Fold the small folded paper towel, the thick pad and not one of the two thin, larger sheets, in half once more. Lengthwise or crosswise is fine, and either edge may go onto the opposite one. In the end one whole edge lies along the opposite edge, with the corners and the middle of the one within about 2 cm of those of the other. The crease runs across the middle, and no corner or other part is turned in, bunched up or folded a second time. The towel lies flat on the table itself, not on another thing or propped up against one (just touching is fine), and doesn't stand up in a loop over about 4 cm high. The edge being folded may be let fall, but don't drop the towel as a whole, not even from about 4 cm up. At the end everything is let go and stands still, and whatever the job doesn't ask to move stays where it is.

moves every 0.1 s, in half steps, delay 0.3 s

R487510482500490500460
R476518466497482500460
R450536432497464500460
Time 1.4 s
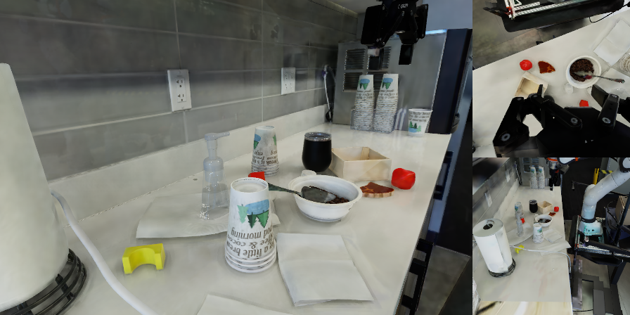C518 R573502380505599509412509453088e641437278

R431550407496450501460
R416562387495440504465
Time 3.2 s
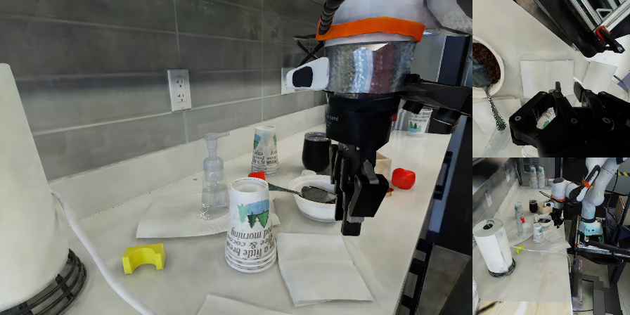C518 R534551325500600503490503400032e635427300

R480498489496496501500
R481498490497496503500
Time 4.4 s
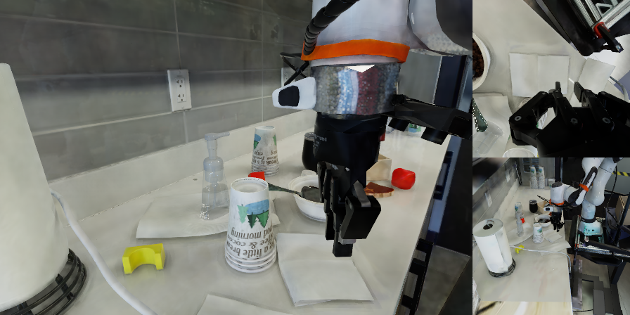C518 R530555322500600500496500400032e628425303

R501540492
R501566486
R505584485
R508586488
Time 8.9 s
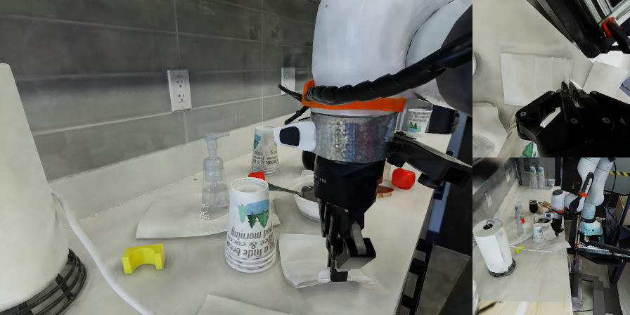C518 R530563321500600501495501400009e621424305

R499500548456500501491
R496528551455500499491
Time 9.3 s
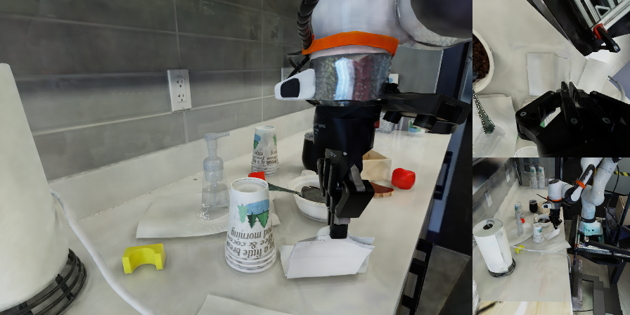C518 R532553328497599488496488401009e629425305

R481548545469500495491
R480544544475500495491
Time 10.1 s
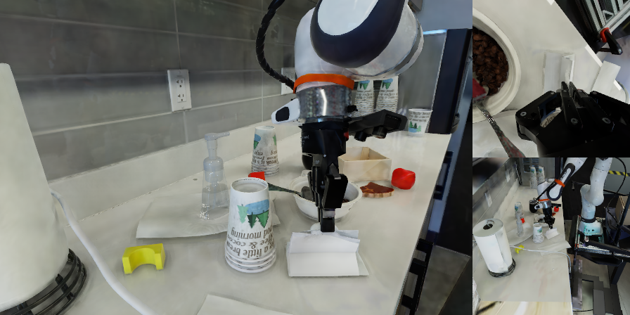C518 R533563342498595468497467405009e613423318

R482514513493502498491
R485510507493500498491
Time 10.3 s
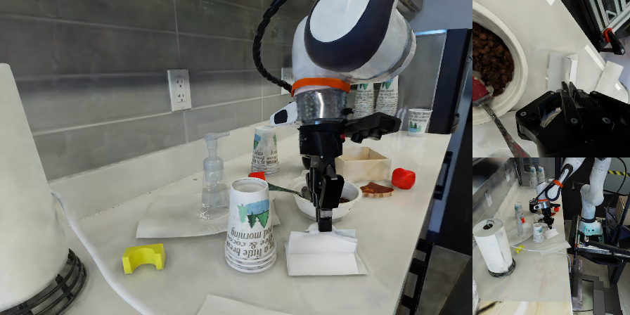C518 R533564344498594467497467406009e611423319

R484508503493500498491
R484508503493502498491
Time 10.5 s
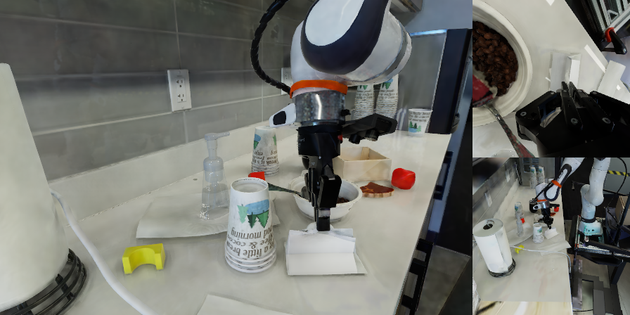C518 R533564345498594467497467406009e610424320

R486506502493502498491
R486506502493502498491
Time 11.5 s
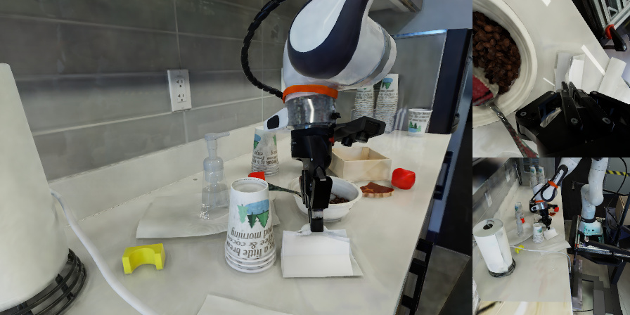C518 R531566346498593463496463407009e605424322

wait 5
R504496502501500502517
R503494503501500502517
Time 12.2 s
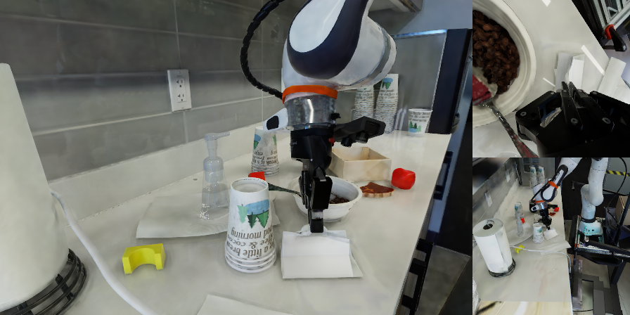C518 R531566346499593463496463407009e605424322

R502474506506500500517
R504454507511500501508
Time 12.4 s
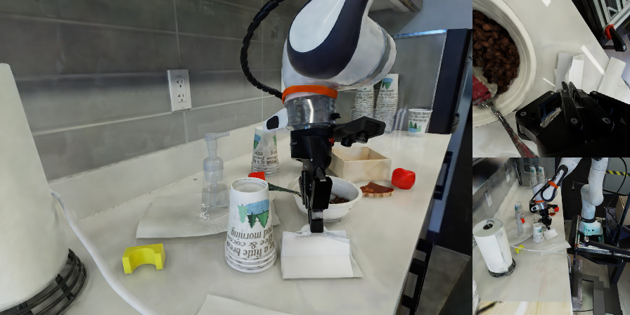C518 R531566346499593463496463407009e605424322

R505424506518500500500
R508400503524502498500
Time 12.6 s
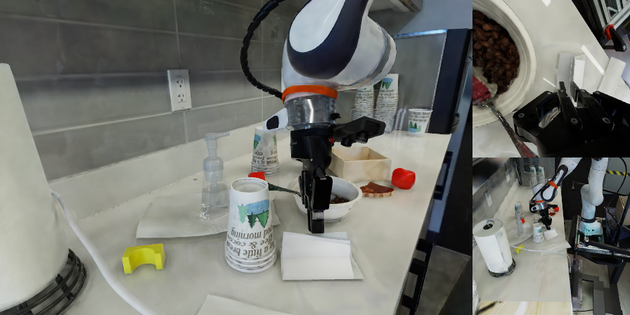C518 R531565346498593464496464407026e606424322

R510396499526502496500
R513402497524504498500
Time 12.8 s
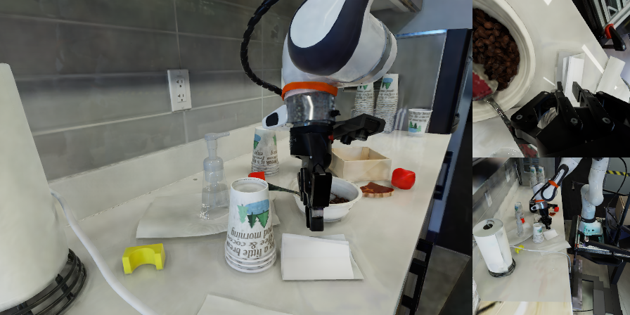C518 R530562346498594466497465406026e609424320

R517424498521504497500
R520446502517504496500
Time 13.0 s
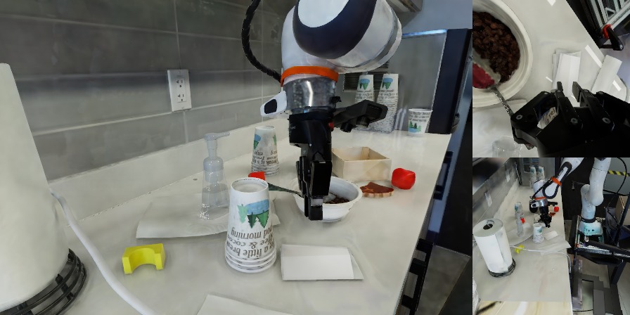C518 R529557346498595469498469405026e613423318

R521470506513504497500
R521488509509504495500
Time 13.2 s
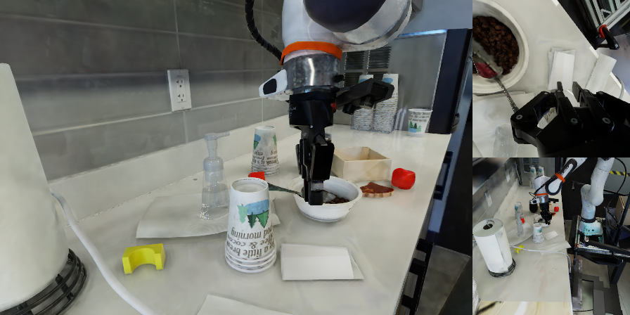C518 R529549345498596474498473404026e619423314

R518498511507504496500
R516500513506504495500
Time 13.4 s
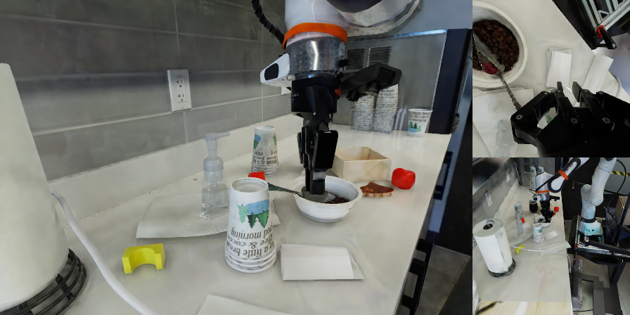C518 R529545344497597477498477403026e623424311

R513500512506504495500
R512498511506504495500
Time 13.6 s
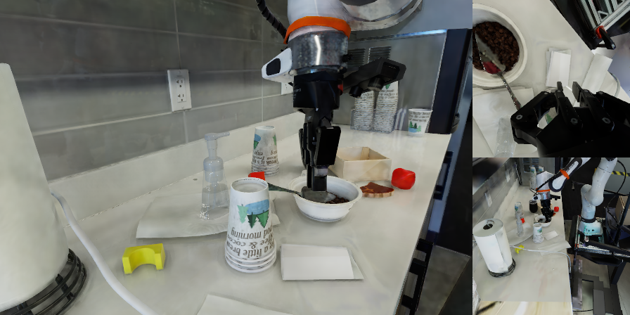C518 R529544344497597477498477403026e624424310

R509498508505502496500
R507498505
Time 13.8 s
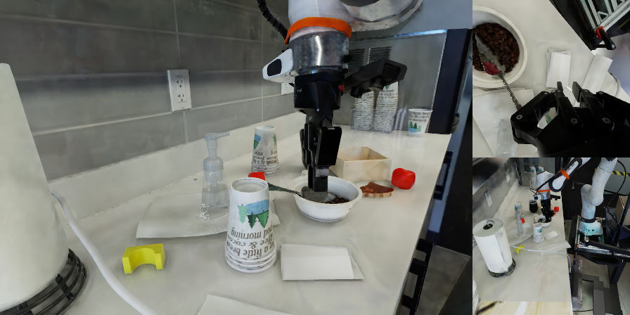C518 R530544344498597478497478403026e625424310

R504498502
hold
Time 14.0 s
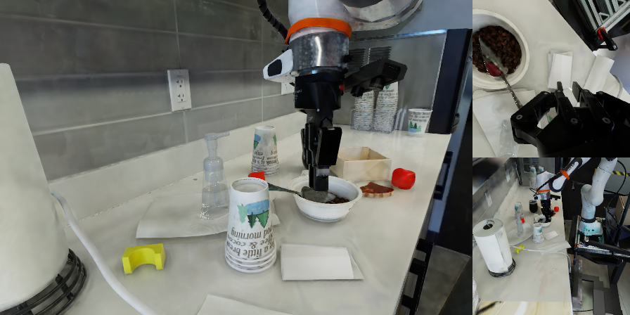C518 R530544345499598479497479402026e625424310

hold
hold
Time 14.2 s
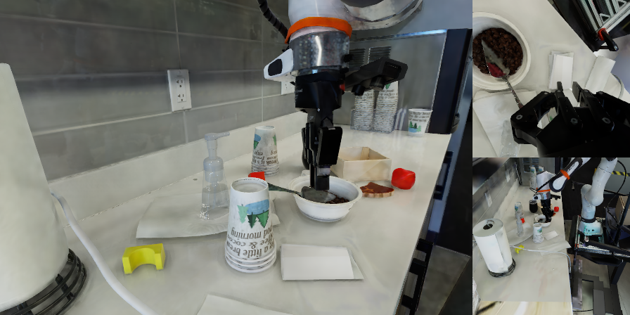C518 R531544345499598480496480402026e625424310

hold
hold
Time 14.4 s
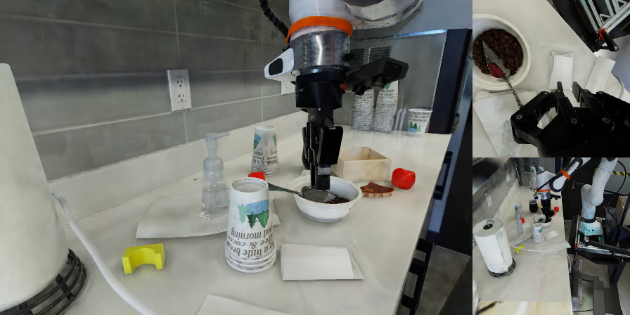C518 R531544345499598480496480402026e625424310

hold
hold
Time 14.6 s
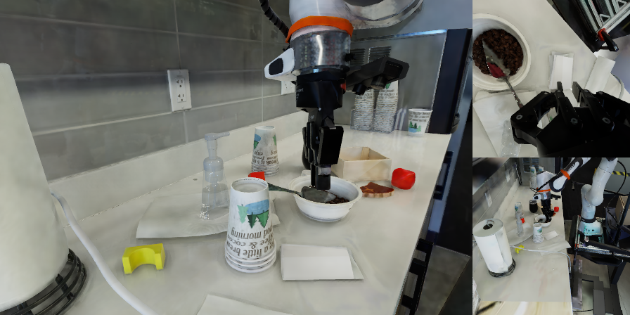C518 R531544345499598480496480402026e625424310

hold
hold
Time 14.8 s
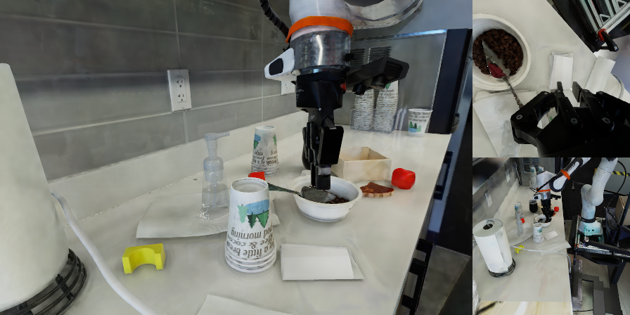C518 R531544345499598480496480402026e625424310

hold
hold
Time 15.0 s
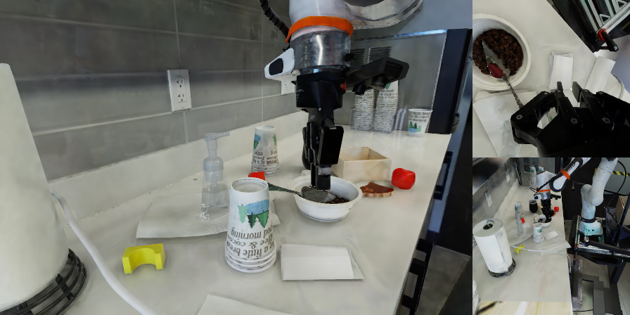C518 R531544345499598480496480402026e625424310

hold
hold
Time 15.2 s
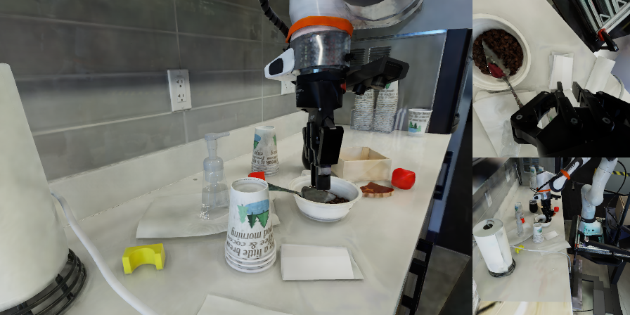C518 R531544345499598480496480402026e625424310

hold
hold
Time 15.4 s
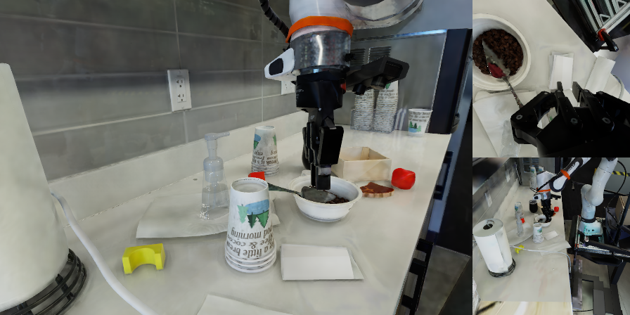C518 R531544345499598480496480402026e625424310

done
